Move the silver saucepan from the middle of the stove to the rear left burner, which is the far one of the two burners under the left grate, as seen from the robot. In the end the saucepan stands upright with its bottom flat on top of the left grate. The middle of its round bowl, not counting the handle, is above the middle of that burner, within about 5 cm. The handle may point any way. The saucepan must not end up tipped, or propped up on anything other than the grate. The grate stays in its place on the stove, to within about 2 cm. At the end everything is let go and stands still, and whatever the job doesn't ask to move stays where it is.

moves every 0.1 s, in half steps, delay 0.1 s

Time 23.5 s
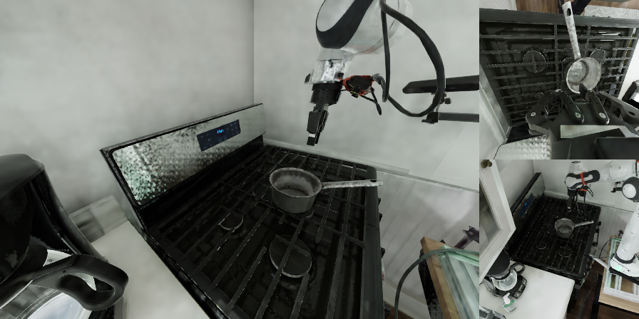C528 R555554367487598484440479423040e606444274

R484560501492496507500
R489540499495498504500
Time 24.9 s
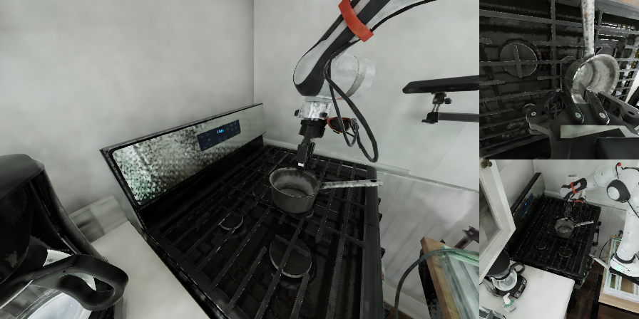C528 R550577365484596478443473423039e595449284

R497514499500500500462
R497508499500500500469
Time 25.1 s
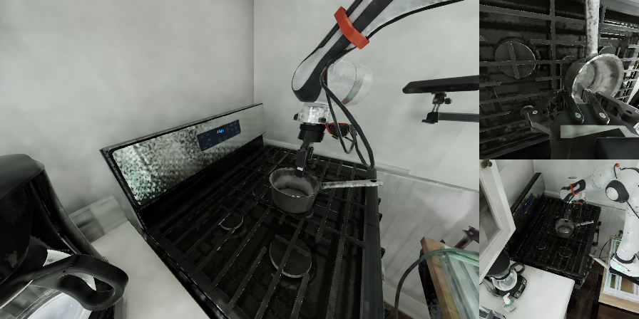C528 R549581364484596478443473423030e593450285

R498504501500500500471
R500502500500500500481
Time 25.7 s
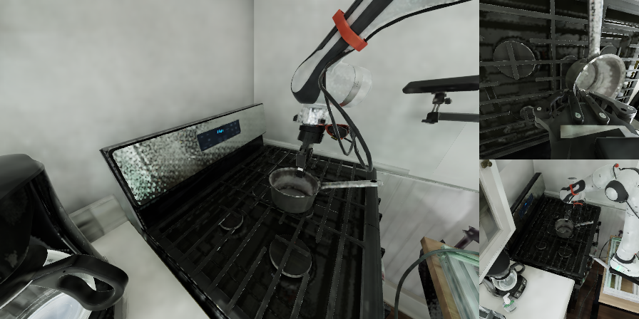C528 R549581364484596478443473423008e593450285

R500468500
R499454498
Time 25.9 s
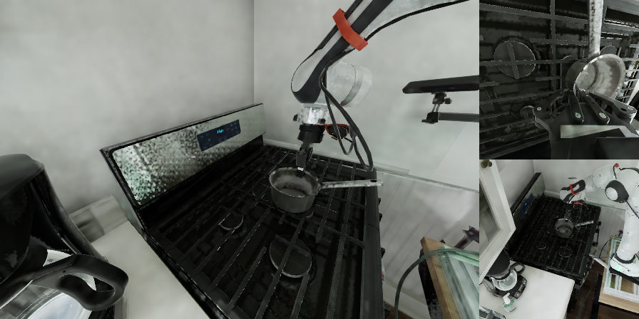C528 R549580364484596478443473423008e594450285

R501456497
R502466499
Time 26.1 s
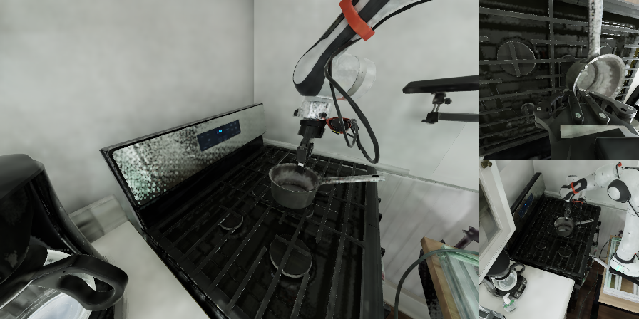C528 R549576364483596478443473423008e595449283

R502484499
R500492500
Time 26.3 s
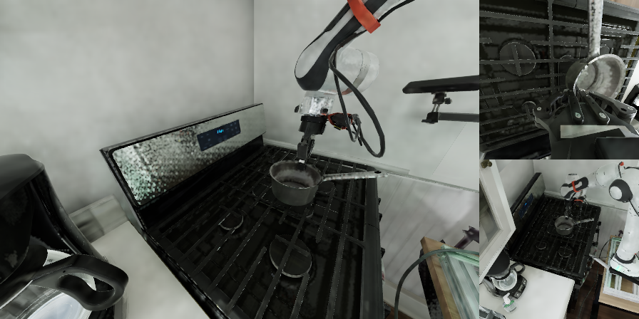C528 R549573364484596478443473423008e596448282

R501496497
R500494500
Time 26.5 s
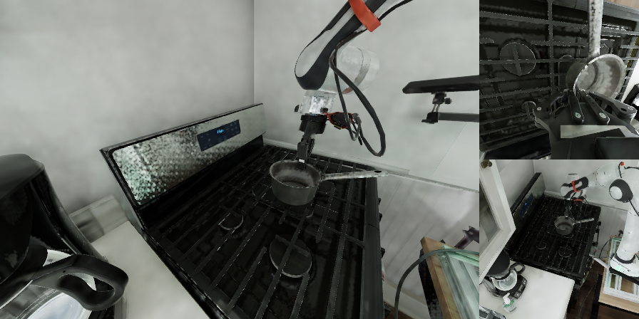C528 R549573364484596478443473423008e597448282

R500494500
R500494500
R501496497
hold
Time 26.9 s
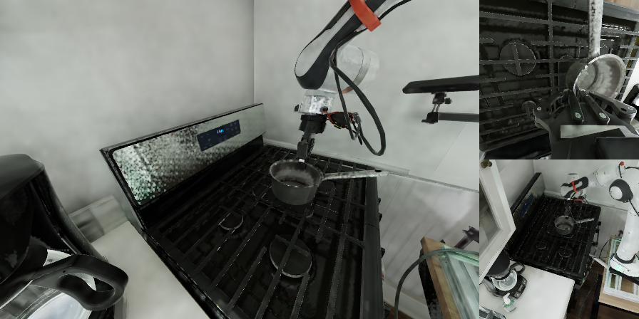C528 R549573364484596478443473423008e597448282

hold
hold
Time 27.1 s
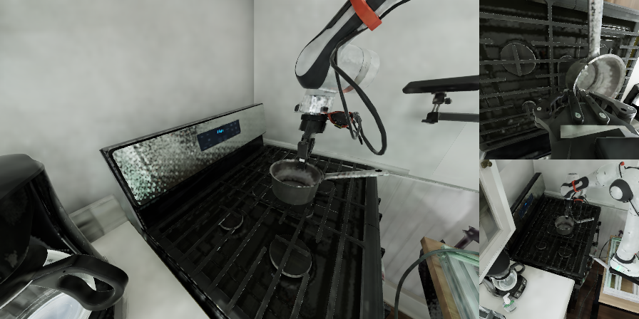C528 R549573364484596478443473423008e597448282

hold
R482496497
R467494494
R436492489
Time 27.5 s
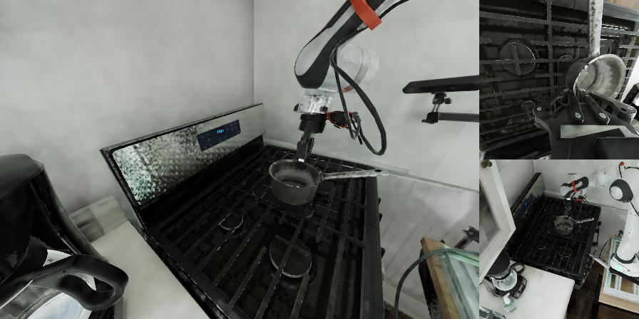C528 R547572363484596478443473423008e596448282

R422494487
R403496485
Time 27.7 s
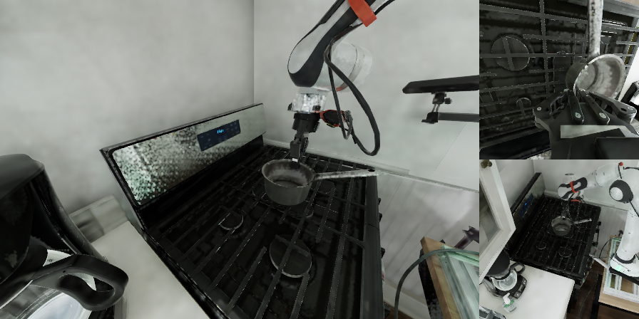C528 R540571362484596478443473422008e595448281

R392496484
R388498483
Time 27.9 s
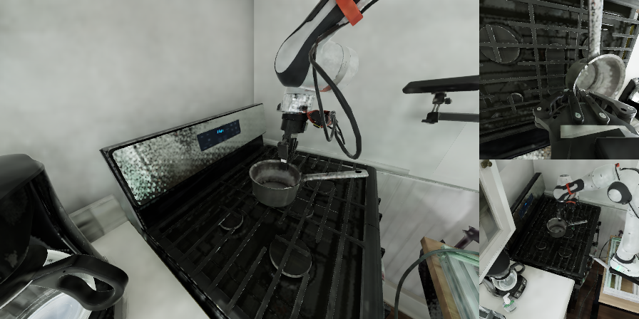C528 R530571360484596478443473422008e591449282

R388502483
R398508484
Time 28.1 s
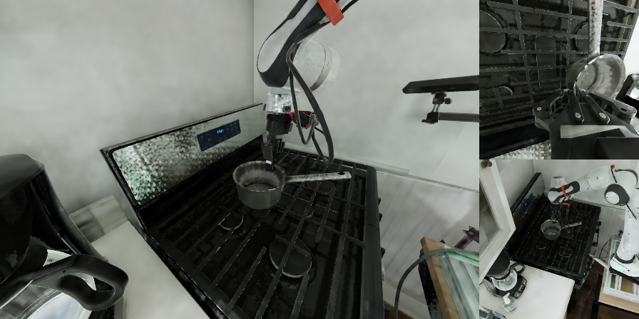C528 R521570358484596478443473422008e588451282

R405512486
R425524490
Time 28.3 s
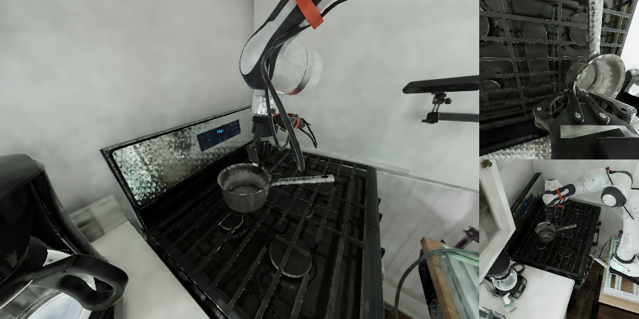C528 R508571355484596478443473422008e582454284

R441536494
R468542500
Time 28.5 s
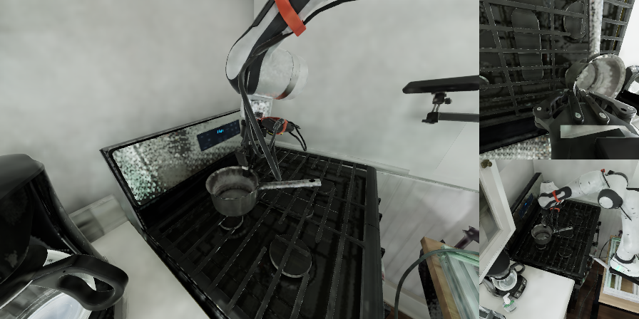C528 R501574354484596478443473422008e578456285

R484540501
R496528501
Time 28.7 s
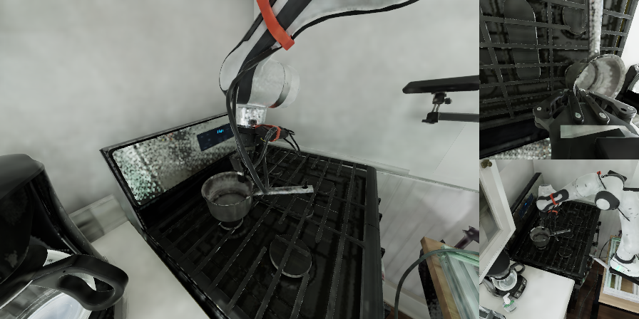C528 R498578354485596478443473423008e575459286

R496520501
R496514501
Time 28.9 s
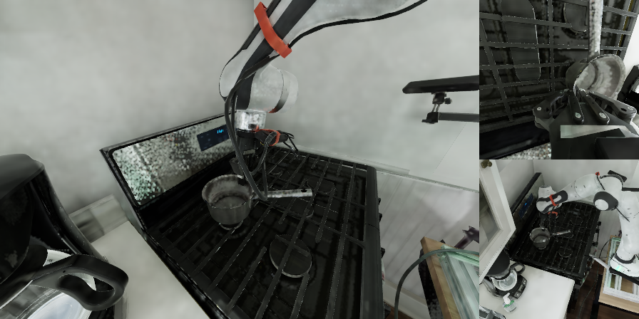C528 R498581354485596478443473423008e574460287

R496512501
R498508501
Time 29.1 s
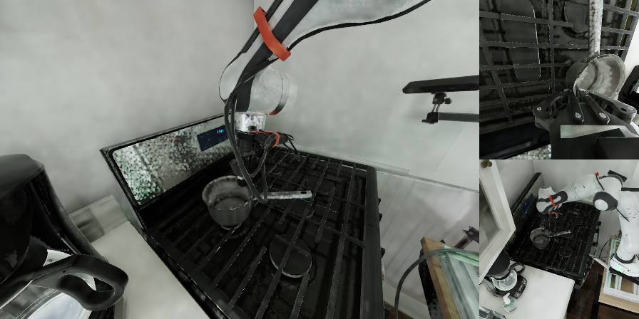C528 R498582354485596478443473423008e574460287

R498506501
R498506501
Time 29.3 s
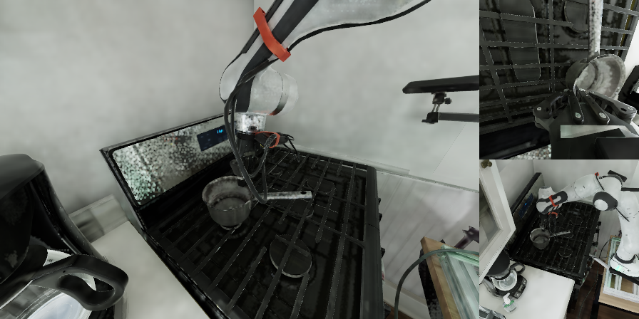C528 R498582354484596478443473423008e574460287

R498506501
R498506501
R498506501
R498506501
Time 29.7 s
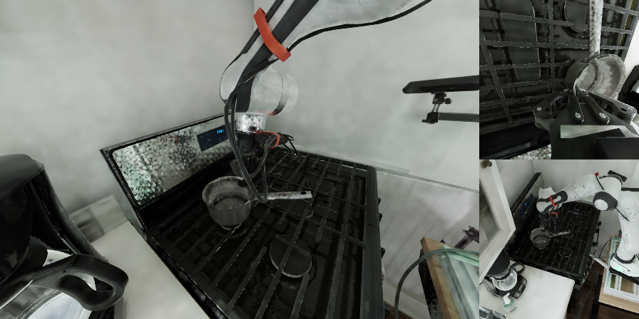C528 R498582354484596478443473423008e574460287

R498506501
R500502500500500500540
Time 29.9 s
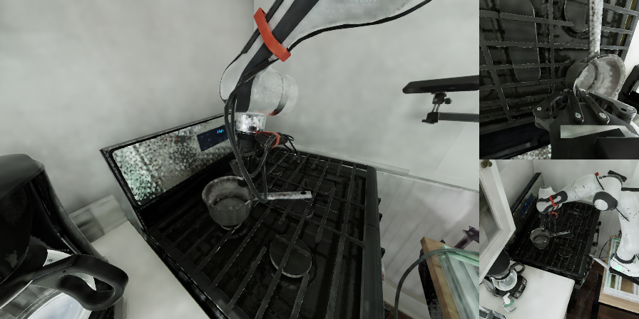C528 R498582354484596478443473423008e574460287

R500500500500500500540
R500498500500500500540
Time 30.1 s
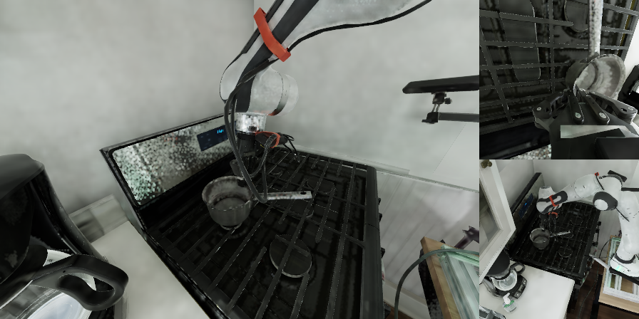C528 R498582354484596478443473423014e574460287

R503496501500500500540
R503486503500500500540
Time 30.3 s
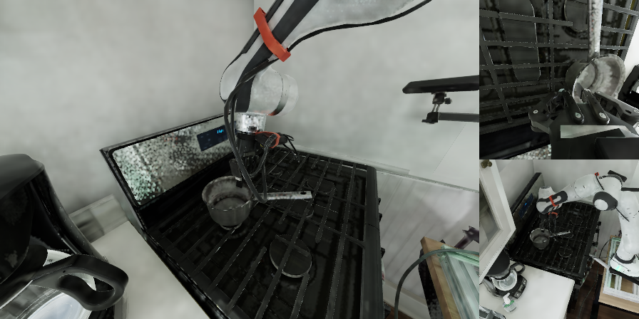C528 R498582354484596478443473423028e574460287

R506476506500500500540
R512448511499500498540
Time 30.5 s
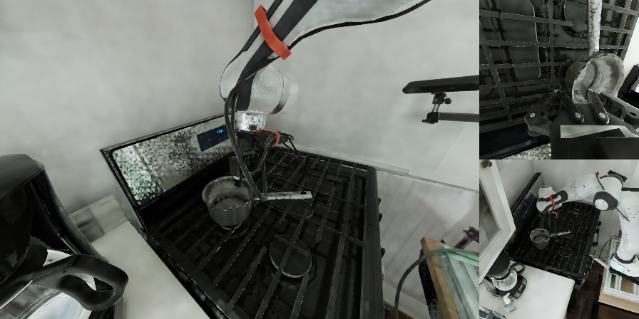C528 R498580354483596478443472423051e575459287

R518428515501500497533
R519406519499500498523
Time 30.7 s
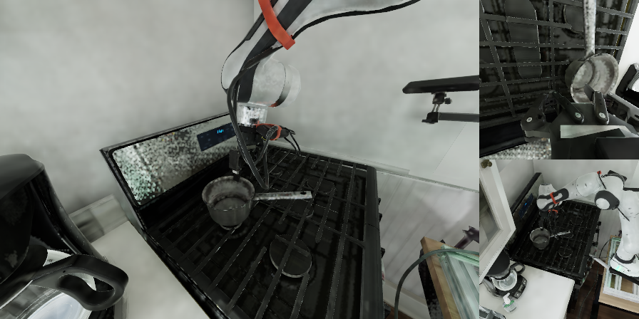C528 R499574356483596478443473423069e577458286

R521402520499500498514
R519416519499500498505
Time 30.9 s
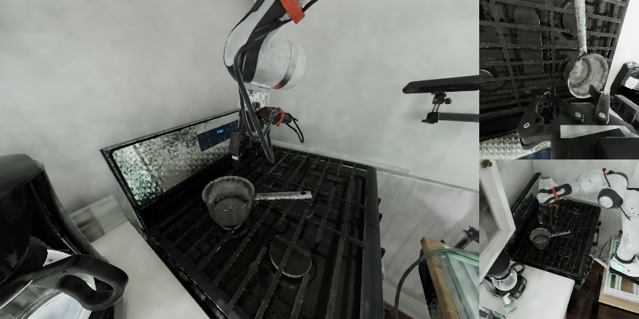C528 R500567357483596479443473423083e579456285

R515434514
R508470506
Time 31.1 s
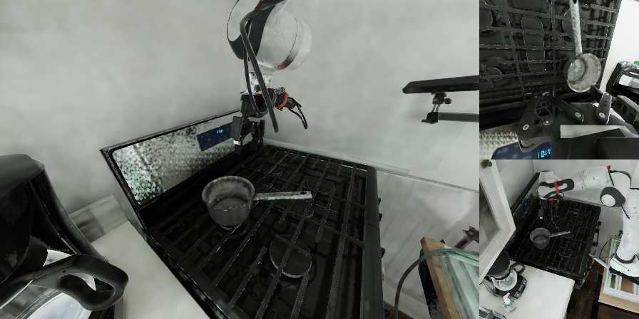C528 R502555360483596478443473423088e583454284

R505494503
R503506501
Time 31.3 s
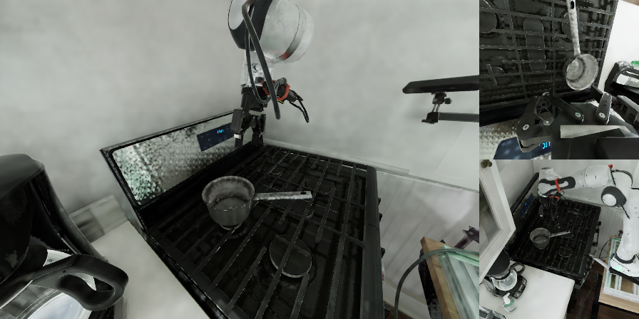C528 R502552360483596478443473423088e584453284

R501504502
hold
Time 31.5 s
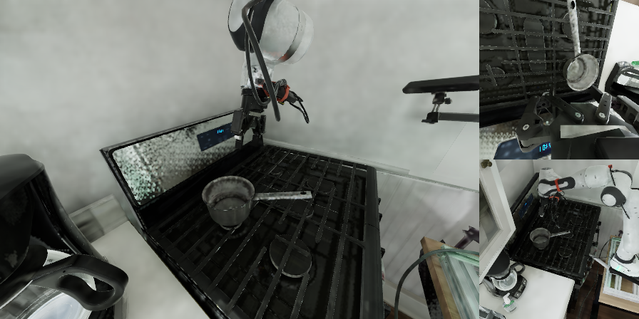C528 R502553360484596478443473423088e583453284

hold
hold
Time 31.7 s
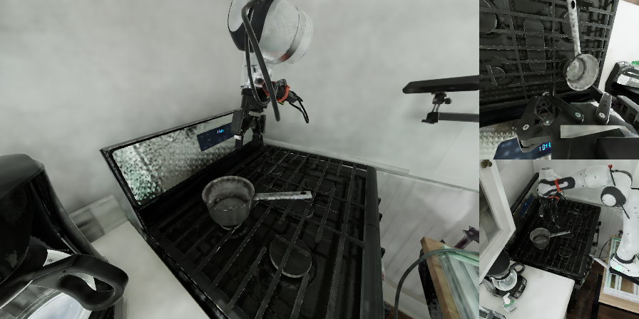C528 R502553360484596478443473423088e583453284

hold
hold
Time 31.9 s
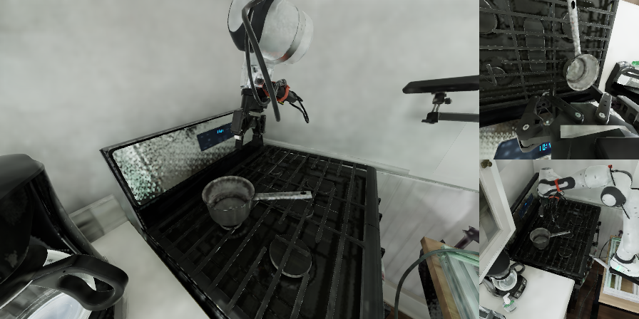C528 R502553360484596478443473423088e583453284

hold
hold
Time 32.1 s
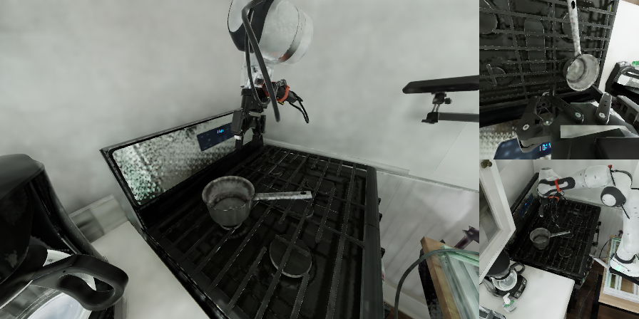C528 R502553360484596478443473423088e583453284

hold
hold
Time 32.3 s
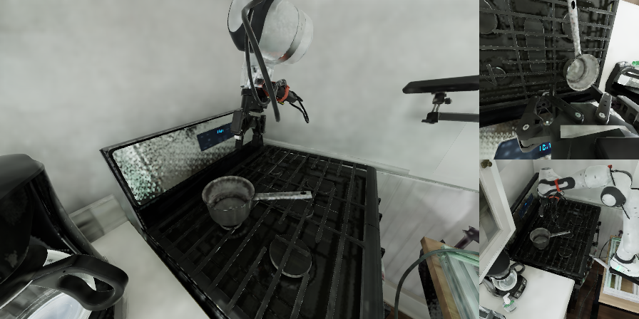C528 R502553361484596478443473423088e583453284

hold
hold
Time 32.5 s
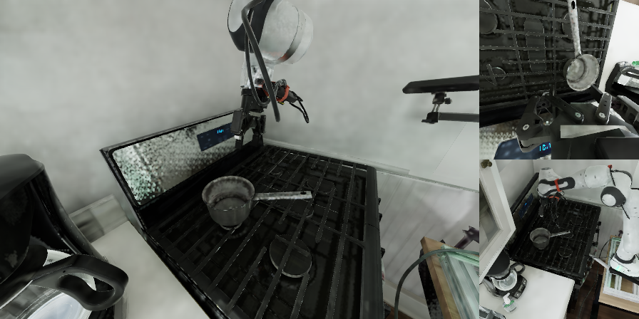C528 R502553361484596478443473423088e583453284

hold
hold
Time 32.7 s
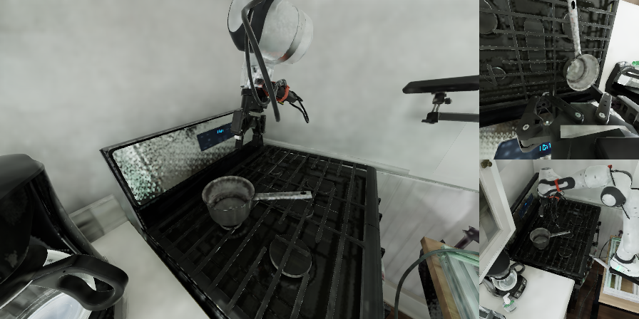C528 R502553361484596478443473423088e583453284

done
